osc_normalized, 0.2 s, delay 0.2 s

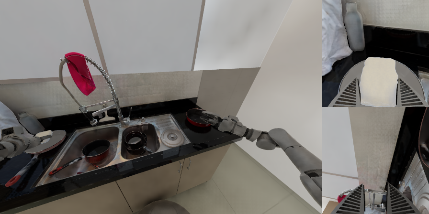R 590 -283 181, 58 81 9, 18 -1 -98, 45. L 461 827 73, 67 51 -54, 60 -80 0, 77. Base. Camera 51 26 559, 87 0 -50, 0 -100 0

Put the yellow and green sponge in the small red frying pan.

[0.000, 0.000, 0.000, 0.000, 0.000, 0.000, 0.24, -0.001, 0.014, -0.009, 0.004, -0.005, 0.004, 0.36, 0.000, 0.000, 0.000]
